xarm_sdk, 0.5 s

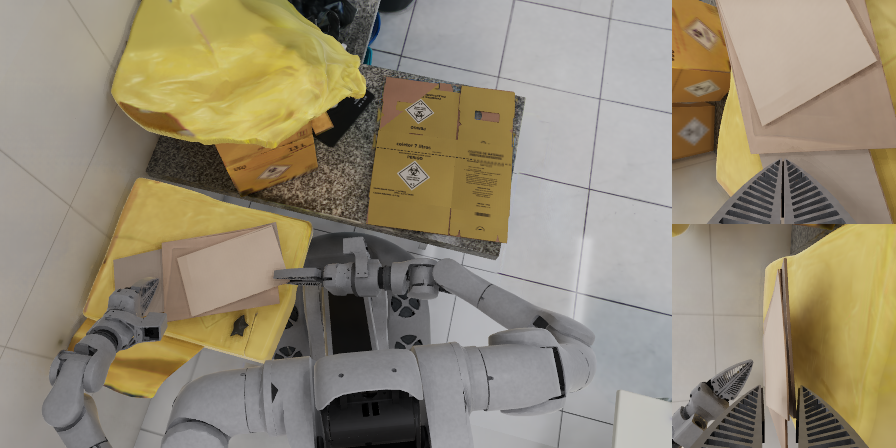R 306 150 143, 16 96 -24, -4 -24 -97, 33. L 320 457 153, 68 -14 -72, -71 15 -69, 0. Camera -46 30 1442, 34 -1 -94, -9 -100 -2
right.set_servo_cartesian([305.8, 149.8, 142.8, -104.1, 0.0, -9.2])
right.set_gripper_position(234)
left.set_servo_cartesian([319.8, 457.4, 153.4, -136.2, 0.0, -101.9])
left.set_gripper_position(0)

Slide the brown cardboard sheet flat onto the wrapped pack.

right.set_servo_cartesian([303.3, 165.9, 129.4, -103.7, -0.3, -7.7])
right.set_gripper_position(237)
left.set_servo_cartesian([319.8, 457.5, 153.5, -136.2, 0.0, -102.0])
